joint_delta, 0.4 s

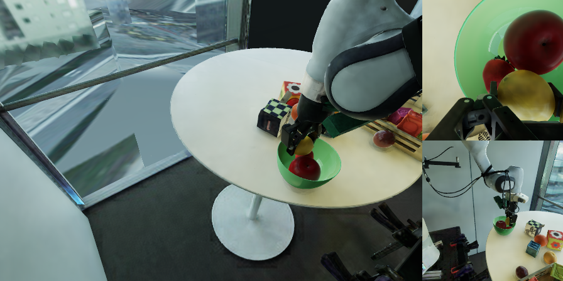R joints 7 13 -2 -135 1 146 15, 512 38 79, -1 -1 -100, 16 99 -1, 56. Camera 322 443 506, 57 -39 -72, -56 -83 0

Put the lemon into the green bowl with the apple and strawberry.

R499509502505506508497465
